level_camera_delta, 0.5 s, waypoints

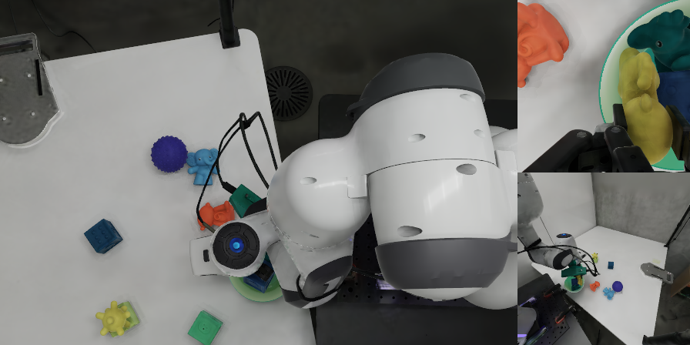R -29 1116 51, 1 100 0, 79 0 -61, 34. Camera 1234, 0 98 20, 100 0 0

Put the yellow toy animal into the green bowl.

R495510498499500501466
